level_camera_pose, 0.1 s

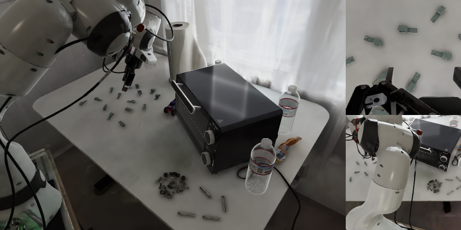R -275 556 938, -51 85 -9, -16 1 99, 87. Camera 647, -5 62 78, 100 9 0
R431639485449585491484501599087

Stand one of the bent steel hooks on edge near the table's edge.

R427647495434575501501499600087
